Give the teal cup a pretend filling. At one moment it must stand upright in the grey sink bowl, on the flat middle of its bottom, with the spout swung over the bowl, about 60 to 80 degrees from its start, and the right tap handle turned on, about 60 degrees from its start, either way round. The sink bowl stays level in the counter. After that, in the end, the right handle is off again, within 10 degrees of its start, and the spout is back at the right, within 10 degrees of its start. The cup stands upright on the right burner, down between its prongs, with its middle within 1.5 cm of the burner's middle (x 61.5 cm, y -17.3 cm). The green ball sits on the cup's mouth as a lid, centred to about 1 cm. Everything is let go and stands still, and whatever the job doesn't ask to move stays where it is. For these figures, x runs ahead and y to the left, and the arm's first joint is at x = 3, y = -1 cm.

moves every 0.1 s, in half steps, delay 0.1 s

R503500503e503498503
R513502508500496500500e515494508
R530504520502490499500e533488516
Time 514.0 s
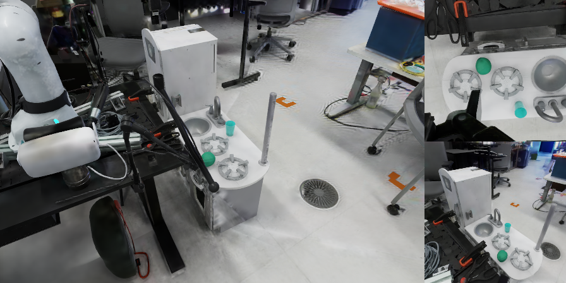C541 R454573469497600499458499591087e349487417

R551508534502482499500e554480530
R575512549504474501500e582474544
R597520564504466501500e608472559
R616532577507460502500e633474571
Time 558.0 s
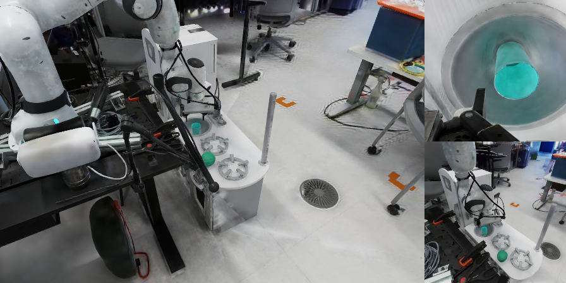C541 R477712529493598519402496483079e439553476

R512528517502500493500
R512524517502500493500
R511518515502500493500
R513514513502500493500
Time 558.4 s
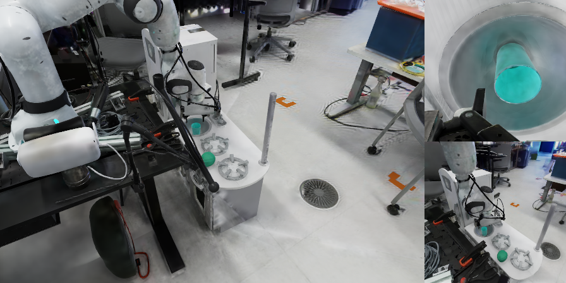C541 R477714530493598519402496483079e439556477

R512512511502500493500
R510510511502500493500
R510510511502500493500
R508510510
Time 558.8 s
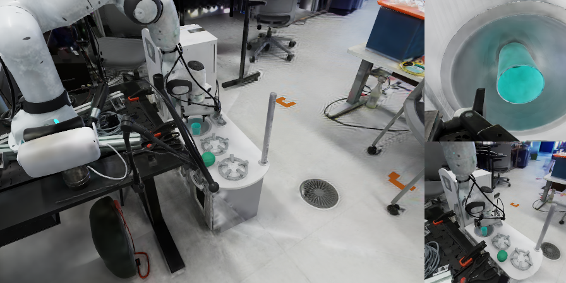C541 R478715530494598520402497482079e439556477

R504508507
R502506506
R501502504
hold
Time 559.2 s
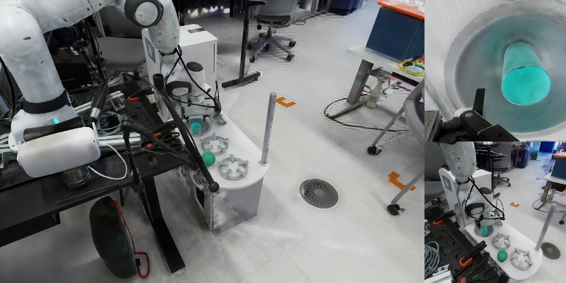C541 R479716531496598520402500482079e439558477

R501496502
R498496501
R498496501
R497496499
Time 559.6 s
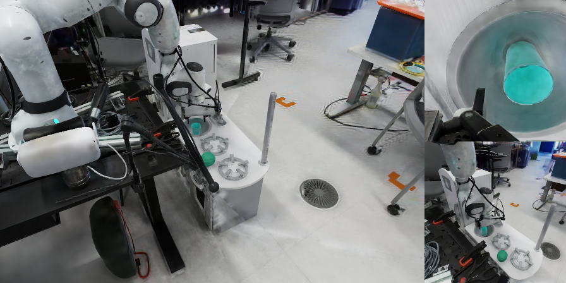C541 R479716532496598520402500482079e439558477

R497498499
R497498499
R497498499
R497498499
R497518503
R495540510
R496562514
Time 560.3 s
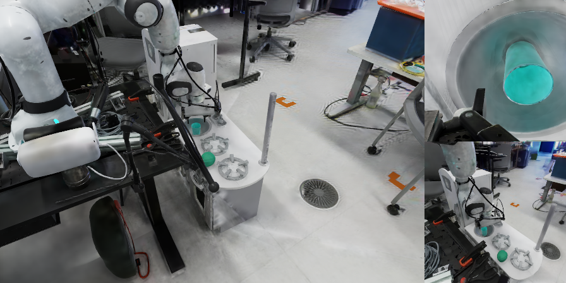C541 R479717532496598520401500483079e439559478

R498578520
R501576516
R504568513
R509546509500500500492
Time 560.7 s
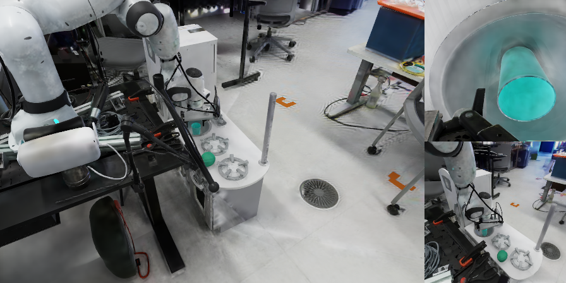C541 R477725533496598520402499483079e439566479

R511528507500500500492
R510516505500500500494
R508510504
R505508503
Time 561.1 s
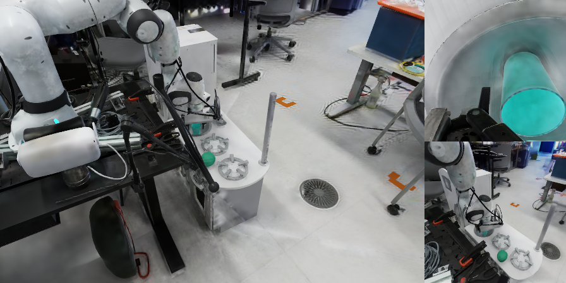C541 R478729534496598521401500483071e438571479

R503508501
R502508499
R500506500
R499504498
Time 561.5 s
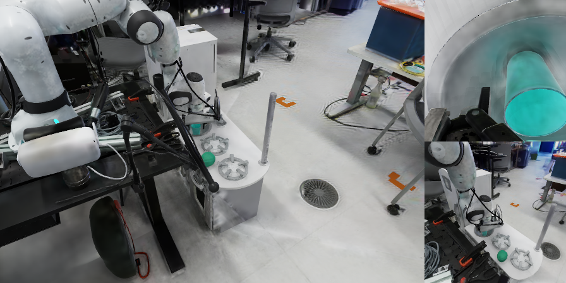C541 R478729534496598521401500483071e438572479

hold
R501500497497500499489
R501500497497500499489
R500498500500500500491
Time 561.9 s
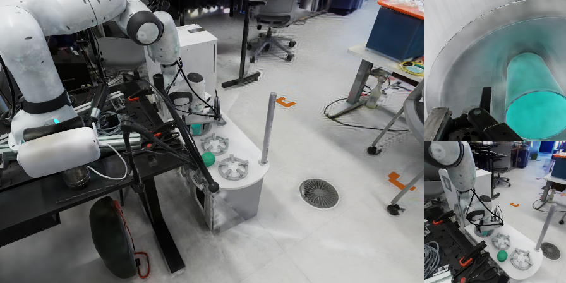C541 R479730534496598520401500483065e438572479

hold
hold
hold
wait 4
R500498500500500500460
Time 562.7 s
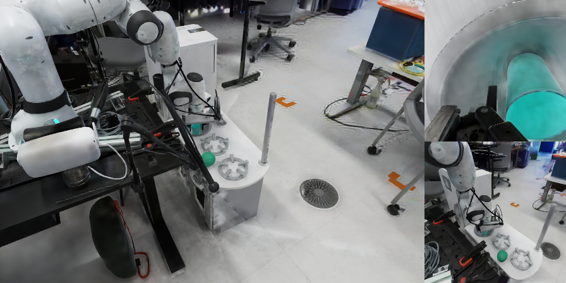C541 R479730534496598520402500483060e437572479

R498498501500500500460
R498498501500500500460
R496498501500500500460
R496498501500500500460
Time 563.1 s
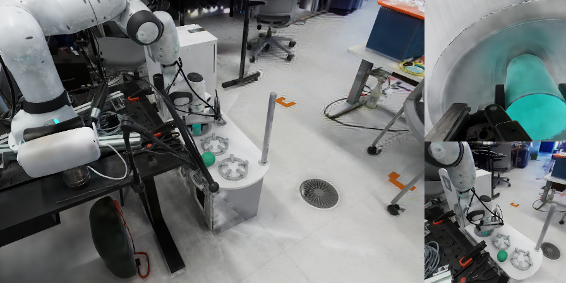C541 R479730534496598520401500483048e438572479

R496498501500500500460
hold
hold
hold
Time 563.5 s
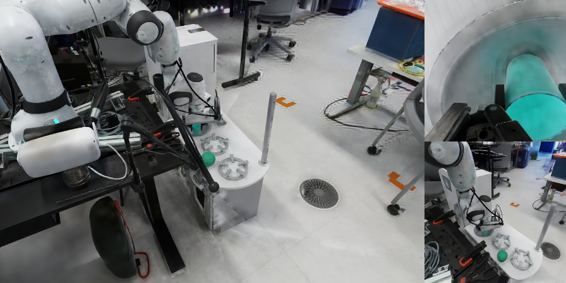C541 R479730534496598520401500483048e438572479

hold
R499478498
R499456498
R499414498
R499380496
R499352490
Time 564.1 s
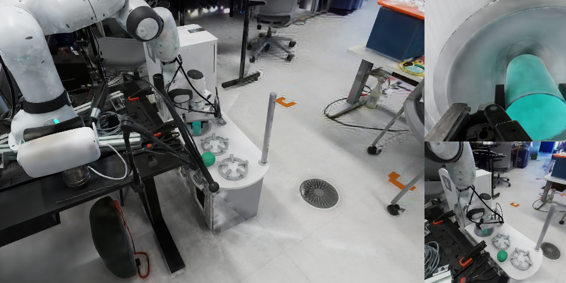C541 R479725535497598520402500482048e438567479

R496336480
R503362453
R509392427497504505490
R517422412497504505490
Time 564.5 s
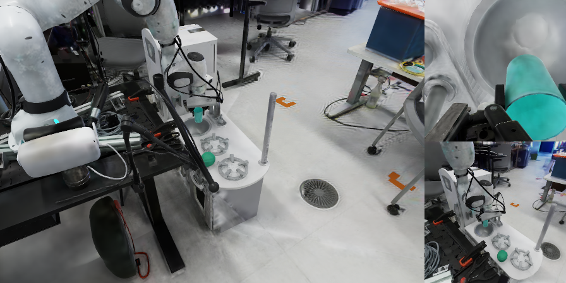C541 R482705535498598521402502483048e438550477

R527454403499504504490
R532474405
R535486408501500502490
R523492437
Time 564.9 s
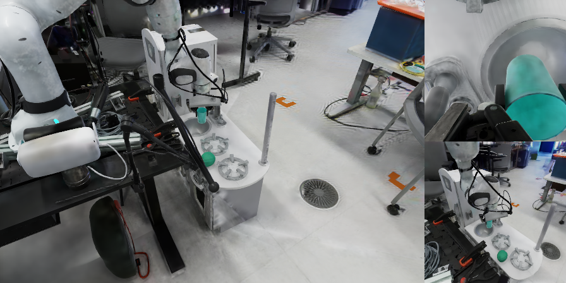C541 R488698521498598520401500487048e441542470

R525492441
R529490442501498502490
R536490431
R528490446
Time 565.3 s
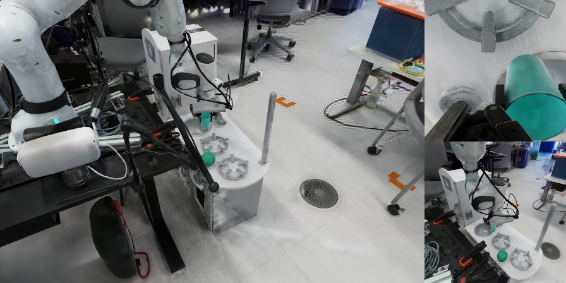C541 R493699511498598520401500489048e444541464

R534490438
R537490435502496499490
R543490427
R532492445
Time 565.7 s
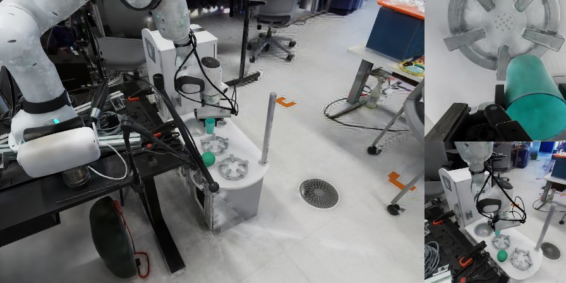C541 R498698501498598520400500491048e446541458

R535492442501496502490
R539492441
R547492434502498499490
R541492446
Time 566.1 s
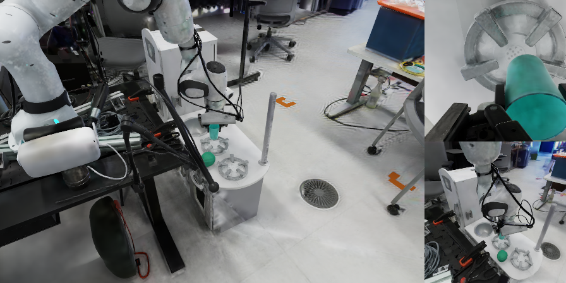C541 R503698491498598520400499492048e448540452

R546494441
R547496438
R554496429500496500490
R545498445
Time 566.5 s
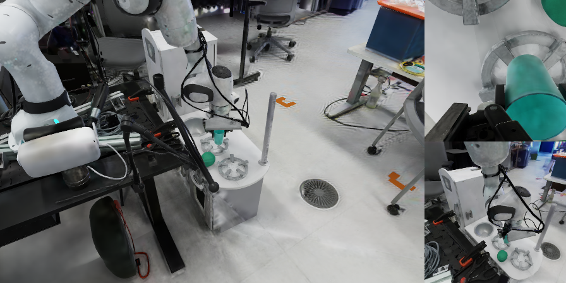C541 R508697482498598520400499494048e449540446

R547500440
R550502435500496500490
R554504427
R547508440
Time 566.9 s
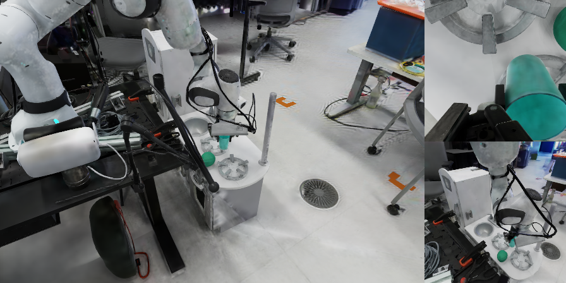C541 R514696472498598521400499496048e450541441

R545520445499496498490
R540530455
R535536461
R535536465
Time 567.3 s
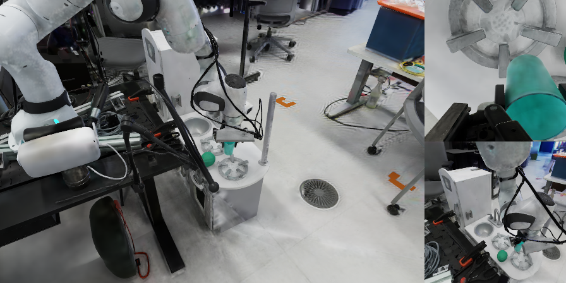C541 R518696465498598521400499497048e451541437

R532532468
R528526476
R523526482
R520526485
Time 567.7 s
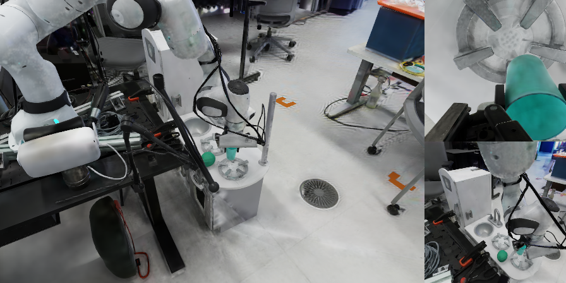C541 R521699460498598521400499497048e452545435

R519528487
R518530485
R520532485
R518528485
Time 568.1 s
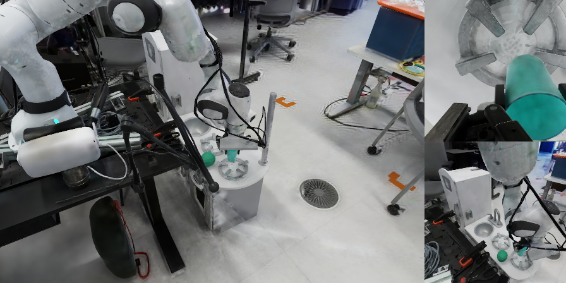C541 R521702459498598521400499497048e453547434

R517524488
R516518491
R516514491
R514512491
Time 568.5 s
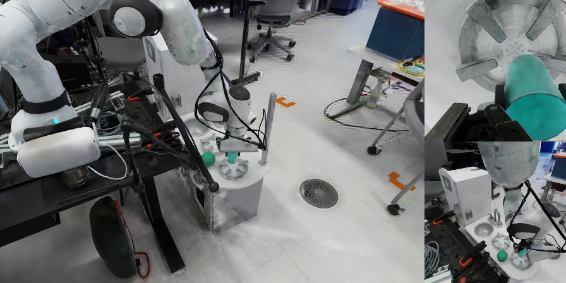C541 R522703459498598521400499497048e453549434

R514512491
R512510492
R509508495
R506506498
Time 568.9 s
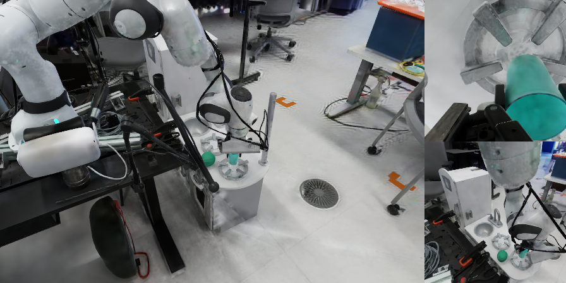C541 R523704458498598520400499495048e453551434

hold
hold
hold
R498496501
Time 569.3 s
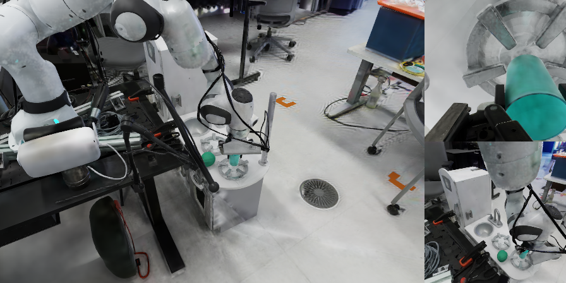C541 R524705458498598520400500494048e453552433

R496496501
R496496501
R496498501
R496498501
R496498501
R496498501
R498504501
R500510500
R501514497
R503520497
R505526496
R509528495
R511524496
R511522494
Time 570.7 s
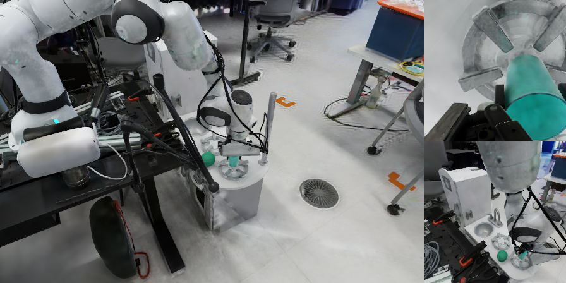C541 R523707458498598520400499494048e454553433

R513522494
R511520494
R509520495
R507516496
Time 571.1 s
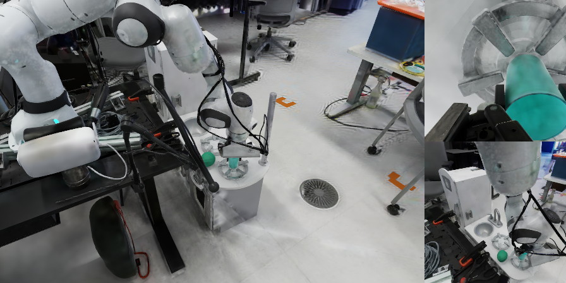C541 R523709457498598520400499494048e454555433

R509512495
R509510495
R511508494
R509508495
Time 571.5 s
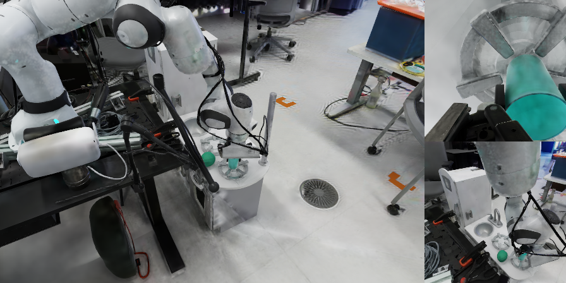C541 R523710457498598520400499494048e454556433

R507508496
R505508496
R504506499
hold
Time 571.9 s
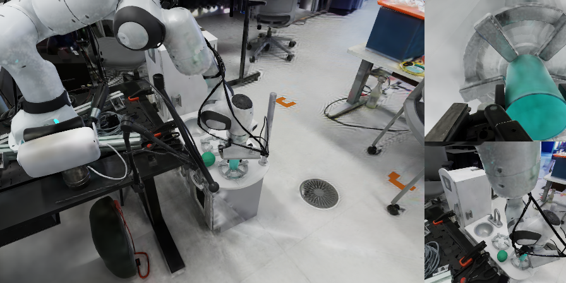C541 R524711457498598520400499494048e454557433

hold
hold
hold
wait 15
R500498500500502500539
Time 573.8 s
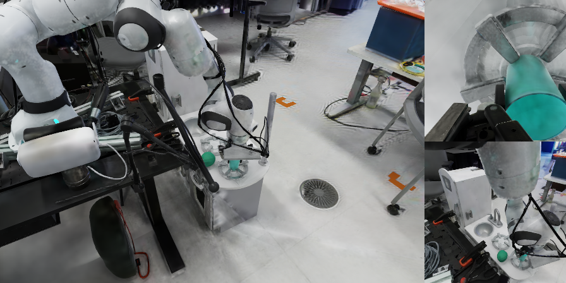C541 R524711457498598520400499494048e454558433

R500498500500502500539
R500498500500502500539
R498498501500502500531
R496498501501502502522
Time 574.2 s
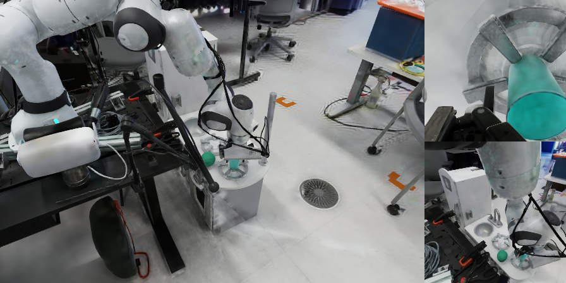C541 R525711457499598520400500494069e454558433

R496500501501502502513
R494500502
R494500502
R494500502
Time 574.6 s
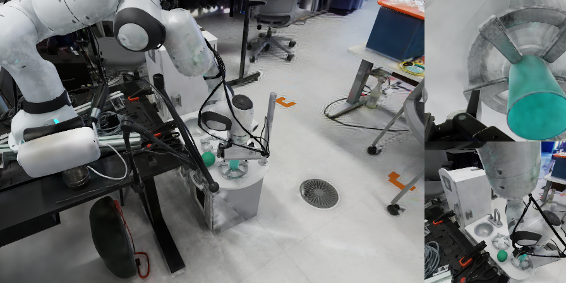C541 R525711457499598520400500494087e454558433

R494500502
R494500502
R496500501
R496500499
R496500499
R496476495
R497452491
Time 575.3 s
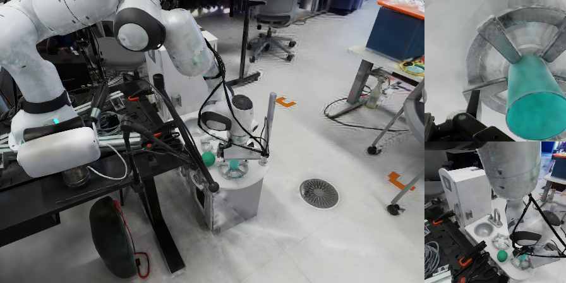C541 R524711457499598520400500495087e454557433

R494426487
R487410487
R473422496497516503500
R463442502492530507500
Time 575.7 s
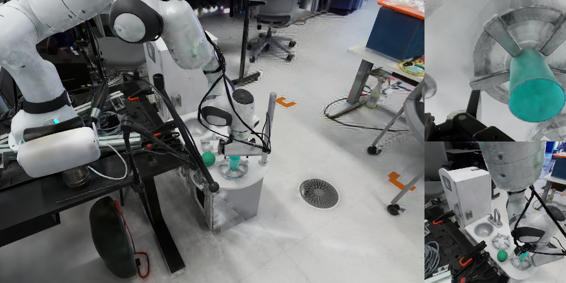C541 R525703455500598520400500497087e453551433

R451466512488542508500
R449484513484548508500
R452492514481550506500
R454494513478552505500
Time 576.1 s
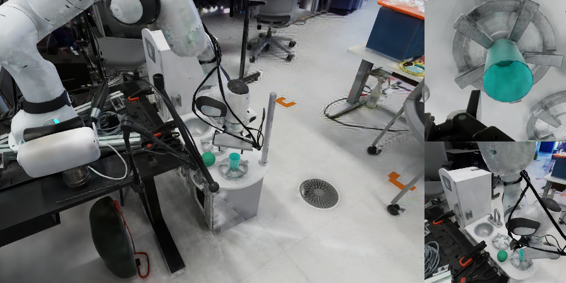C541 R518698457497598518402494517087e451543437

R460492511478552503500
R461490511480552503500
R463488510480552503500
R465488509480552503500
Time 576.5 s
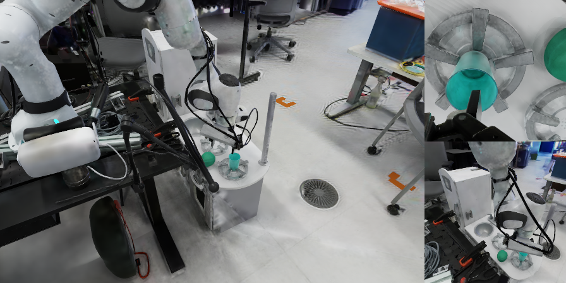C541 R511699461496599510410492543087e449540449

R467488509480552503500
R466488511482550502500
R465490514482550502500
R465492514482552504500
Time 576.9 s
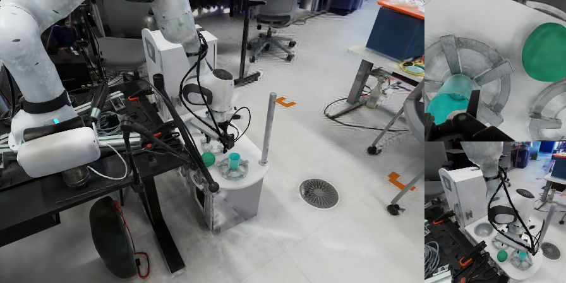C541 R504699463494600502425494566087e445539459

R468498511483548506500
R474502511485542505500
R485504505489530504500
R496512501492518501500
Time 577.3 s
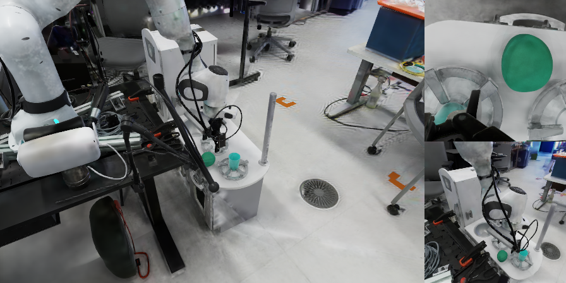C541 R499699465491600497442497581087e441539467

R501518497494508500500
R504522494
R505524496
R508526499
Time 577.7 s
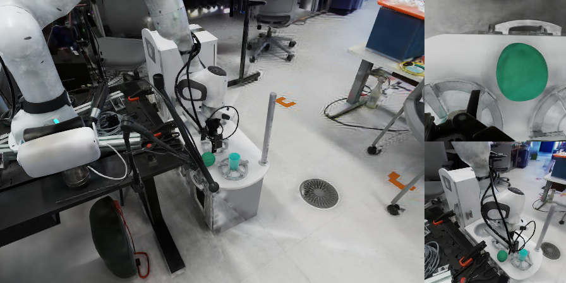C541 R496701466489599496449498586087e440540469

R511524503
R516518505
R520514508
R522512509
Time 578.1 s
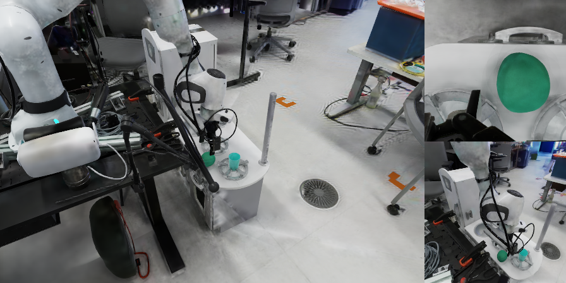C541 R494703464488599495449498586087e441541470

R525510511500500494500
R525510511
R522510508
R516510503
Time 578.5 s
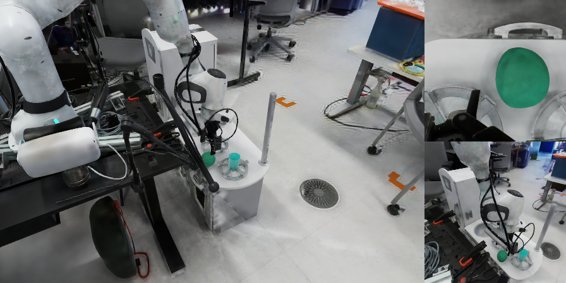C541 R495703466489599496449498586087e441542470

R509506497
R504502494
R503500495
R501496497
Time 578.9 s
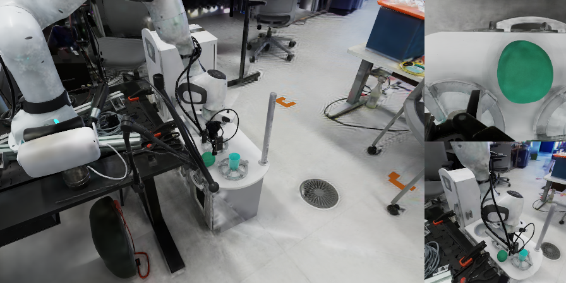C541 R497704466491599495449500586087e441543471

R499496498
R498496501
R498496501
R496496501
R496496501
R496496501
R498496501
R498496501
R496514499
R494532500
R491554499
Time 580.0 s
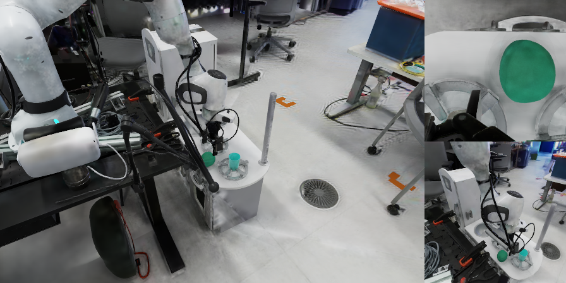C541 R497705466491599495449500586087e441544471

R491574499
R496580501
R501580502
R505568503
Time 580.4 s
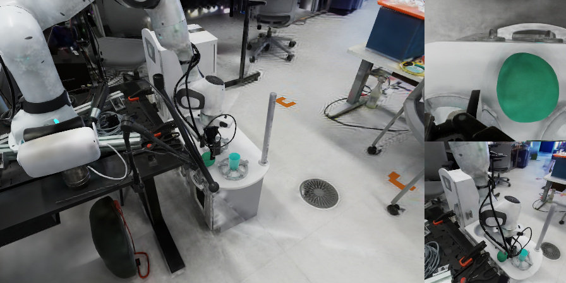C541 R494712465490599493449501586087e441549472

R509558503
R510542505
R510528505
R510520505
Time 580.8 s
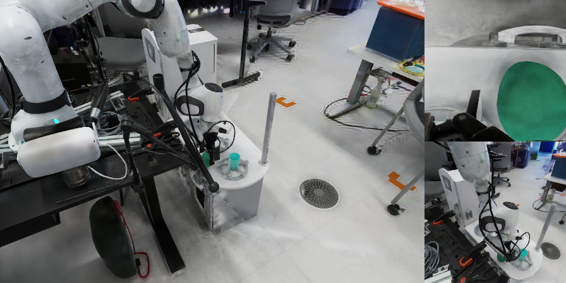C541 R494718464490599493449501586087e443555472

R508514506
R506514506
R506514506
R505514503
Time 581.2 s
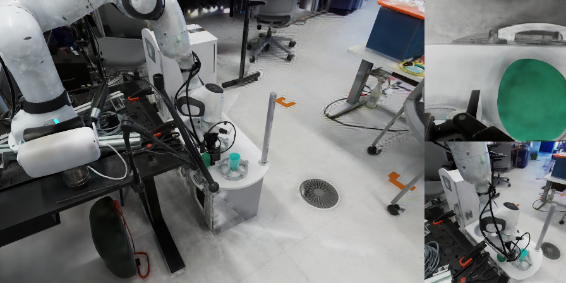C541 R495719465491599494449501586087e443556471

R504510501
R502506499
hold
hold
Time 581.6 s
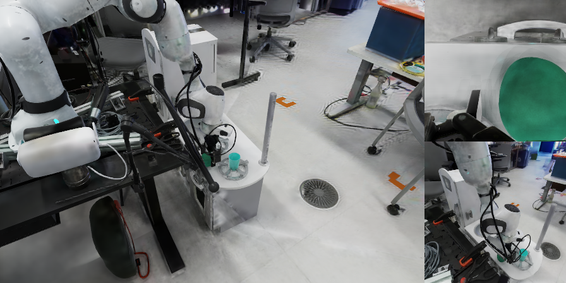C541 R495720465491599495449499586087e444557470

hold
hold
hold
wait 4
R498498501498498501460
